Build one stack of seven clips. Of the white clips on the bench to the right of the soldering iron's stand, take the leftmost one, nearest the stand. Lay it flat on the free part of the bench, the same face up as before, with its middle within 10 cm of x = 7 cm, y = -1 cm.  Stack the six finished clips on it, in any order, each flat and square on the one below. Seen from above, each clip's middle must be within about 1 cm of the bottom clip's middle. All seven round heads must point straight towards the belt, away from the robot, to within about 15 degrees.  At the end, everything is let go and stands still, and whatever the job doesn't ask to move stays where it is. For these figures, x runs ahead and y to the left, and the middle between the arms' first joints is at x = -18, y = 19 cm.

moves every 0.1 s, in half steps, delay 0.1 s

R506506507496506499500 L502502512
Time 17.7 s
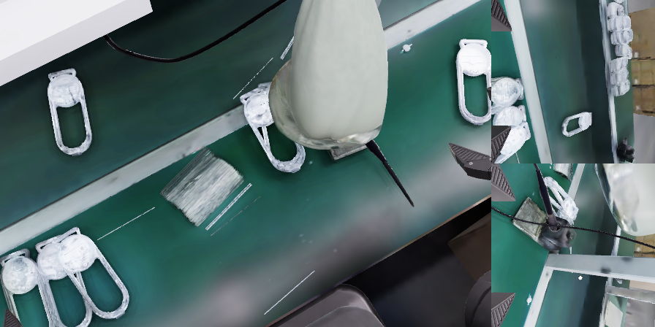C574 R585722332436558551562500578108e614698214 L401729262483559579597498523108e461710150

R510512513494512498500 L504506523498500499500
R509510516494512498500 L506506528
R507510516494510498500e522488509 L506504528498500499500
R506506513497508497500e526482506 L506506528496500499500e473504515
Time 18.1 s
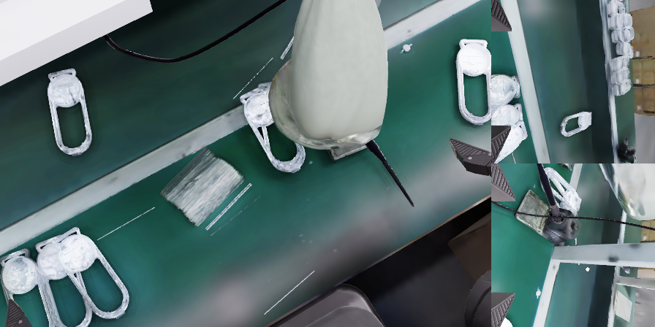C574 R587724335441560553568502573108e614699215 L402730266483560578597498523108e459712153

R507510505495506496500 L505506530e470502516
R504510506494506498500 L506506528497502501500
R503508510496506499500 L508508529
R502506512496506499500 L507506531498500499500
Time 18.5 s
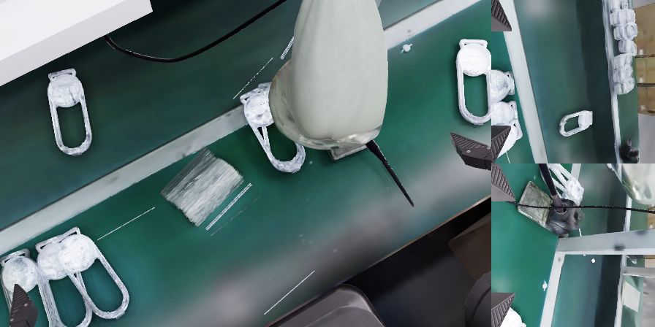C574 R589726337445564555572503569108e617697217 L403732272483561577597498523108e454713156

R505506510496508499500e516490508 L506506528496500499500
R505504510496506499500e519488507 L506502528
R507508505494506498495 L504504527497500501495
R508508507497506497495 L506508528496500500495
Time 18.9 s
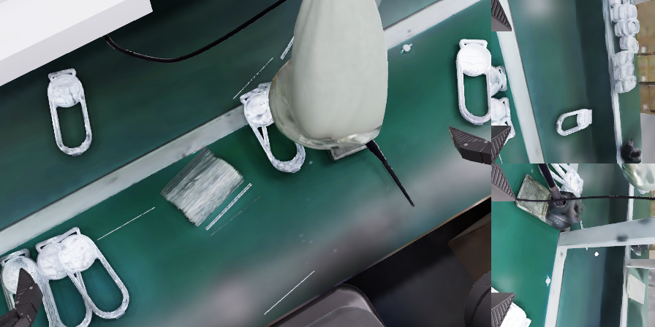C574 R591728339449566555576505565108e619696219 L404733277483563576597498523108e451715162

R503506510499506497500 L507506531
R503506510496506499500 L505504530
R503504510496506499500e510496513 L506506528496500499500e478502524
R505504510498506499500e511494511 L506506528e476502527
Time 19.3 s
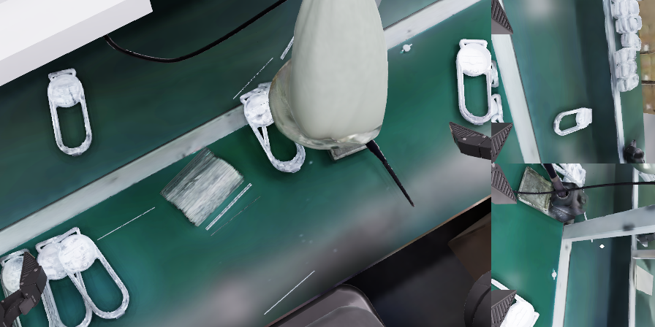C574 R592729340453568556579505561104e620697221 L405734283483565574597499523103e449716167

R506508507496506499500 L504504529
R507508505496506499500 L505506521
R502504507498506499500 L506506522496500499500
R503506510496506499500 L505506526
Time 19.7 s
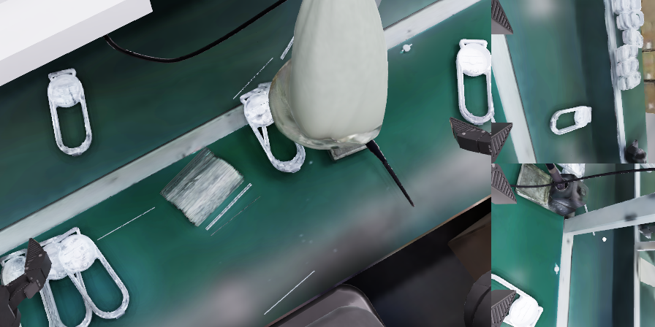C574 R594731342456570557582505557104e621697223 L406736288483566573597499523103e446717172

R501506509496506499500 L507504533
R503504510498506499500 L506508528498500499500
R503506510496506499500e505500515 L508506529496500499500e482500529
R505506510496506499500e508500518 L505504530e480498529
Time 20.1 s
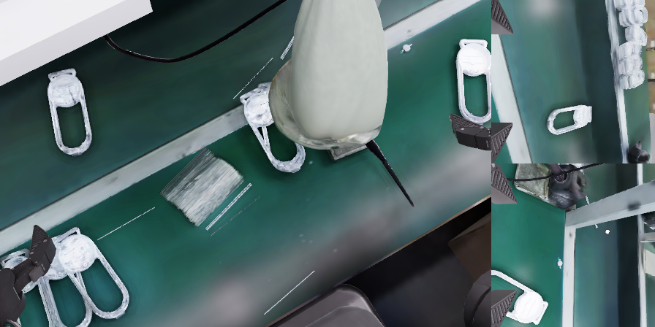C574 R595732343460572557585506552104e620698226 L408737294484568572597498523103e444718178

R505506510496506499500 L502506529497500501500
R503506508 L505506521
R501504509498504499500 L506504522498502499500
R505508509496506499500 L505506526496500499500
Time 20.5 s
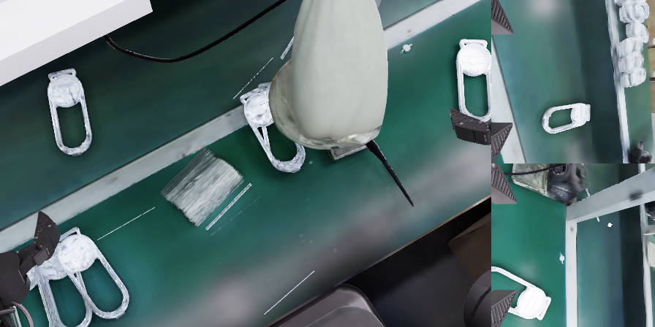C574 R596733345463573557587506549104e621699229 L408738299484568571597499523103e442717183

R503506510496506499500 L506506528
R505506510496508499500 L507506531498500499500
R505506510496508499500 L506506528
R503506510498506499500e507498516 L508506529496500499500e485494528
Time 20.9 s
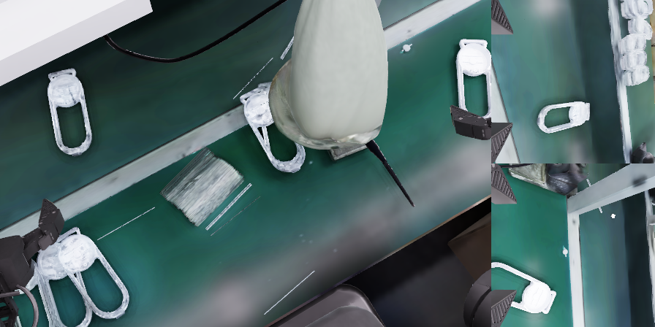C574 R598735346467576557590506543104e620700233 L409739305484570570597499524103e441717189

R505506510498506499500e508496514 L508508529e483492528
R509506506496506499500 L500504522
R508504507496506499494 L504504523497502501494
R506504511498506499494 L505504526497500501494
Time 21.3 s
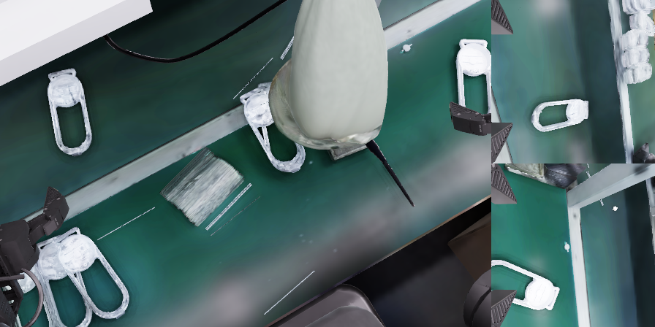C574 R598736348470577556592507540103e620701235 L410741309484571568597499524103e439717194

R505506510496506499495 L506506528496500499495
R505508510496506499500 L508508529
R504506512498506499500e503500519 L505504530
R507508509496508499500e503500519 L507506531497500501500e486490525
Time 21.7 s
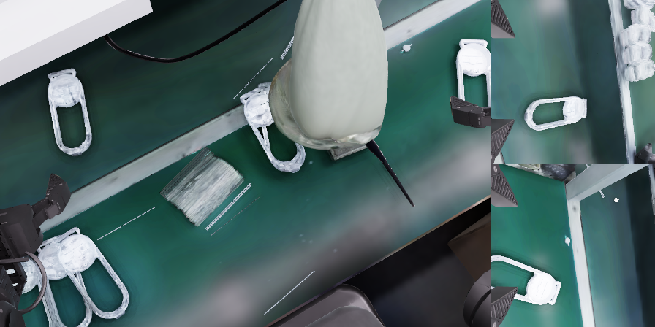C574 R599738350473579556593507535098e619702239 L411742315485573567597499523097e438716200

R510506508494508498500 L507506531e483488526
R507502509 L500504522
R503502510498504499500 L505504521496500499500
R505506509496506499500 L505504526
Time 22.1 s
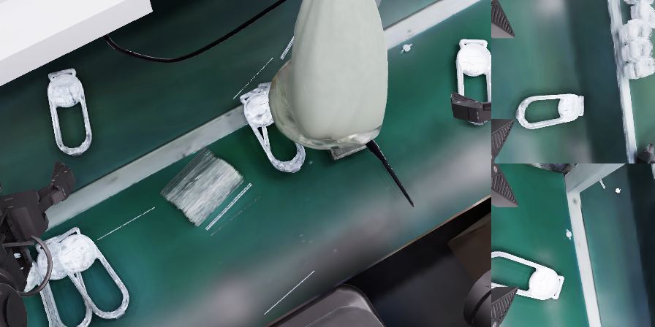C574 R601739351477581554595506530098e619703243 L412744320485574565597499524097e436714204

R504506512498508499500 L505504530e486488525
R506506513498508499500 L506506528498500499500e485486522
R503508508496506499500e515488517 L502508527496500500500
R510506508497508497500 L505504530
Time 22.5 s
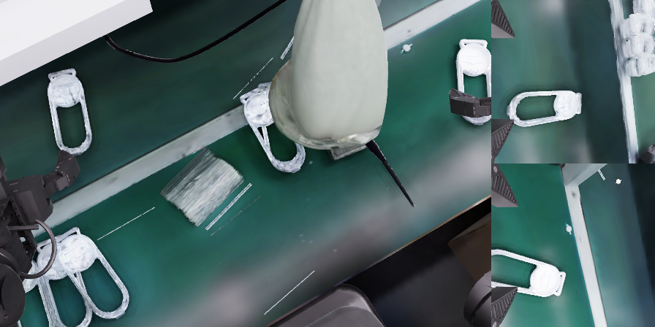C574 R602741353481582554597506525098e619703246 L413745326485575564597499524097e435713209

R513506510496508499500 L508506529498500499500
R506504507496504500500e512490513 L505504521
R510504508496506499500 L504504523497500501500e480484518
R512506509497508497500 L504504527496500500500e477480521
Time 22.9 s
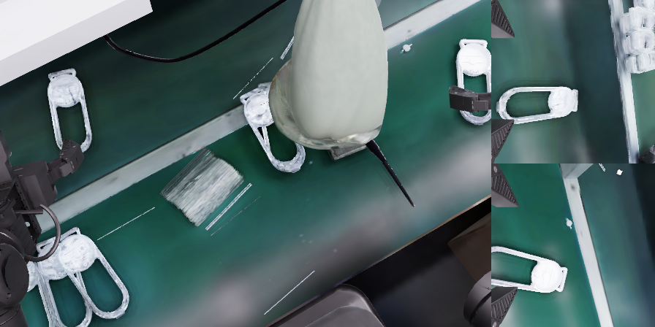C574 R604742354484584552598506521098e621702249 L415746331485576563597499524097e435711214

R509506510496508499500 L500506528
R505506510496506499500 L504504529
R505508509496506499500 L508506529498502499500
R505508509496506499500 L508506529496502499500
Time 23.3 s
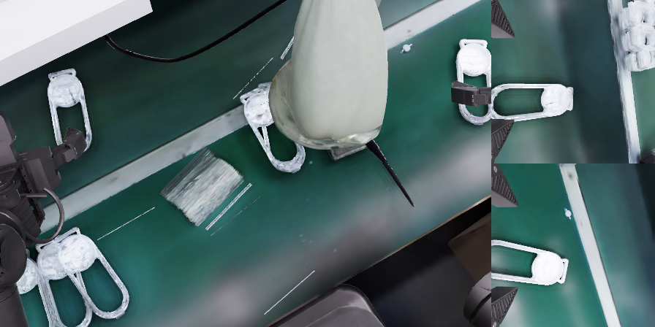C574 R605743356488585551599505516098e621701252 L415747336485577561597500524097e433708218

R505508509496506499500 L505504530
R503506508 L506504522e483480517
R503506508496506499494 L506504522497500501494e481478516
R505508509496508499494e510488513 L498508523495498502494
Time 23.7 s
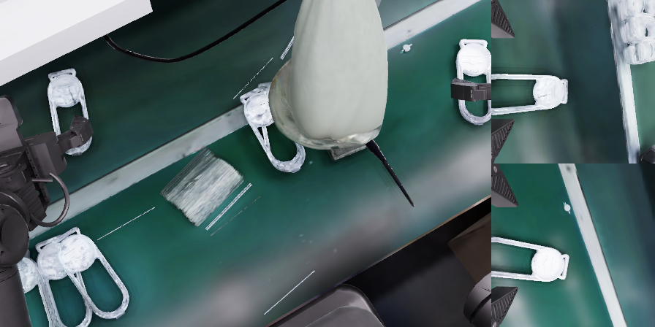C574 R607744357491586550599504511098e621701255 L417748341486578560597499523097e432705223

R503508510496506500495e513486511 L506504528498500499495
R509510504494506498500 L506504524
R507510505496506499500 L505504521498500499500
R502506507e517482505 L505504521e489478522
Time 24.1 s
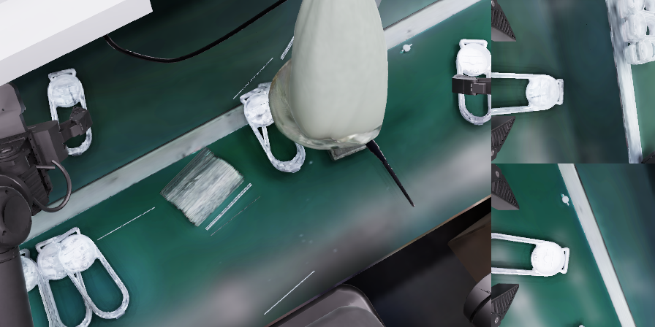C574 R608746359494588548600503506093e622699257 L417749345486580559597500524091e431702227

R502506505498504499500e527474502 L505502519498500499500e486476518
R511510500495504496500 L495504513
R504510500494504498500 L500502515497500501500
R503506503e523476502 L504502512
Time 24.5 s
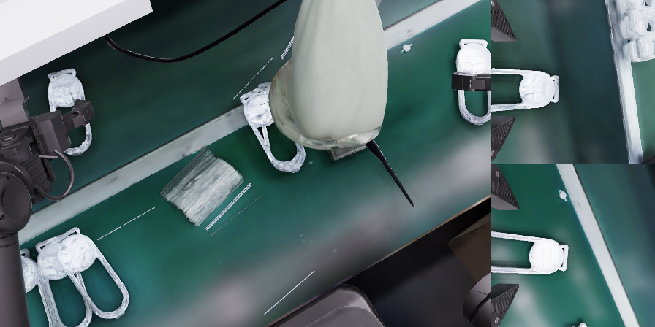C574 R609747360496588547600503503093e625696258 L418750349486580558597500524091e430699230

R502504507498502499500e532466502 L506502513
R509510499495504496500 L502502512
R507512498494504498500 L505500510e490484509
R503508503498504499500e518476503 L503500510498502499500e488482508
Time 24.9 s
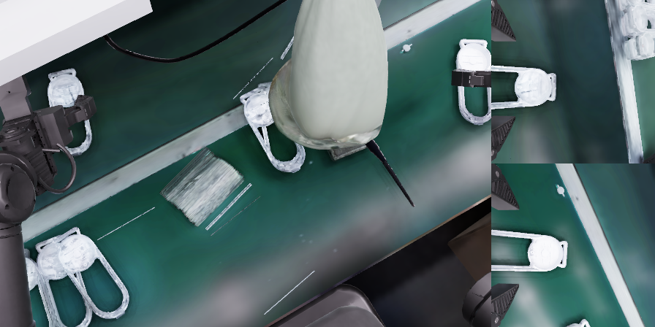C574 R609747361498589545600502500093e629692259 L419751351486581557597499524091e430697233

R504504506498504499500e522472504 L495504507
R508510497495502496500 L499502508
R506508500496504499500 L505502510
R505506504498504499500 L503500510
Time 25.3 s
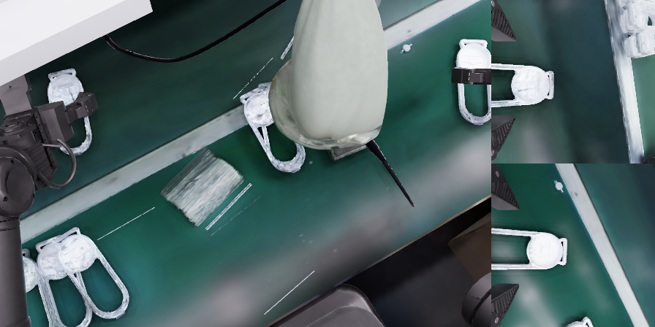C574 R610748362500590544600501497093e631689260 L419751353486581557597500524091e429695235

R504504506498504499500 L503500510
R504504506498504499500e507486509 L503500510498500499500
R502504507498504499500e509486510 L505500510e495484513
R506508502497504497500 L504500512
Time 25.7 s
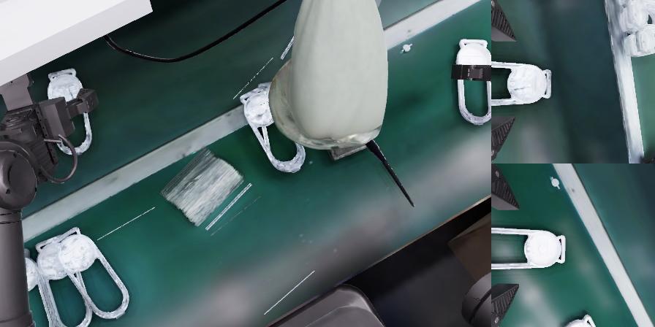C574 R611749363501590543600501494093e631688262 L420751355487582556597499524091e430693236

R504506500 L494502504
hold
hold
hold
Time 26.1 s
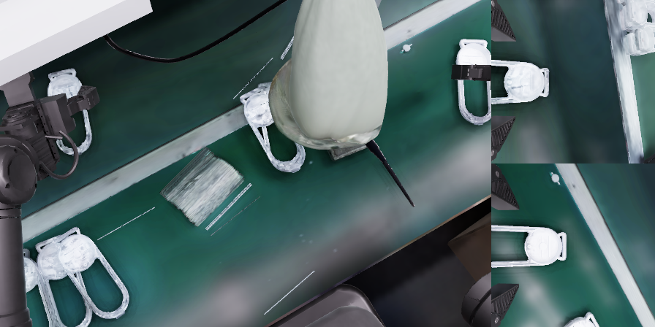C574 R611750363503591542600500493093e631688263 L419752355487582556597500524091e429692238

hold
R500512504500500500493
R499524508498500499493
R497528507497500501495
R498524506 L500510506499500502493
R499524502 L502522512499500502493
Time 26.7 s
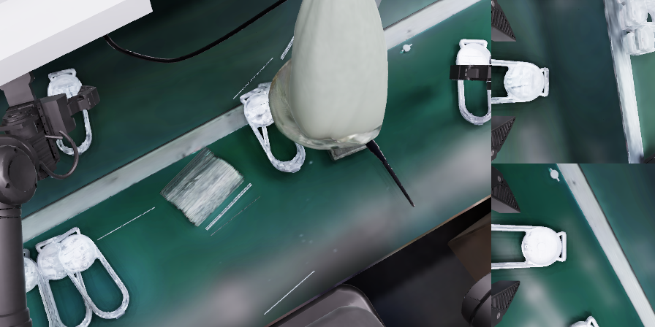C574 R611754364503591541600500493087e631688264 L419752356486582556597500524091e429692238

R497524501 L506528513500500500494
R498520499 L503522510
R498520499 L500522504
R498522499 L501526503e497494503
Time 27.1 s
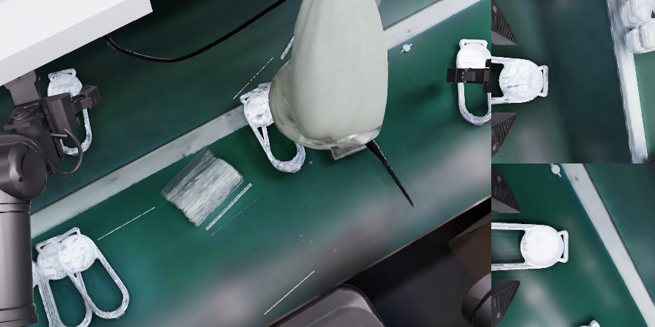C574 R611758365503591541600500493087e630689264 L419756358486582556597500524085e431691240

R498524499 L503532499e497496501
R498518499 L493526495
R499508497500500500464 L497512497497500501466
R498502499500500500464 L501504498498500499466
